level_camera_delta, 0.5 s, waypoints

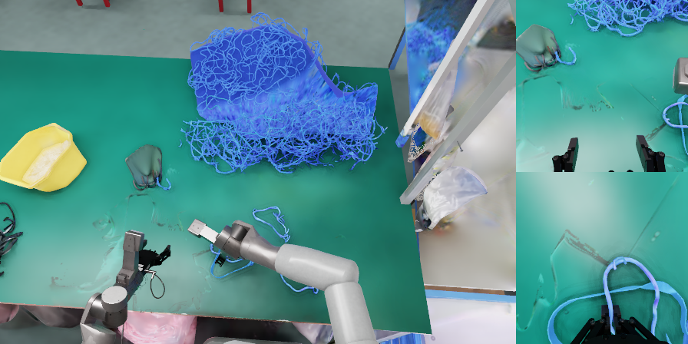R -113 1245 374, -17 98 12, 55 0 84, 4. L -315 1109 367, 19 59 79, 97 0 -23, 70. Camera 1261, 0 87 50, 100 -1 0

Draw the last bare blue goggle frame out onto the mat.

R491487490499503503496 L500500500
